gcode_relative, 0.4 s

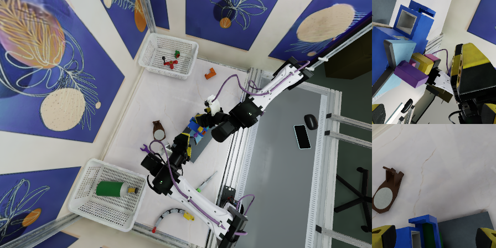R 285 -97 221, 74 -21 -64, -50 -81 -31, 56. L 306 52 243, -22 -87 -44, 26 -49 83, 71. Camera 293 115 847, 8 -22 -97, -95 -31 -1

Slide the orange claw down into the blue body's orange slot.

T1 G91 G1 X1.2 Y-13.6 Z-3.9 A2.5 B1.2 C-3.3 S57.1
T2 G91 G1 X0.6 Y0.1 Z2.8 A-1.0 B-3.9 C-1.6 S70.3
